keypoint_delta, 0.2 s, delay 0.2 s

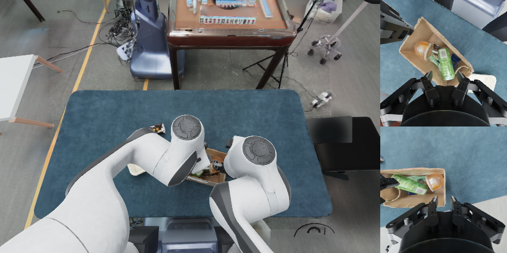R 151 682 97, 0 100 0, 96 0 -27, 35. L 6 691 164, 3 100 3, -89 4 -45, 69. Camera 890, 1 92 40, 100 -1 0

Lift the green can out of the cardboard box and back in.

R499543497496501503505501499 L493553504495500498504499501
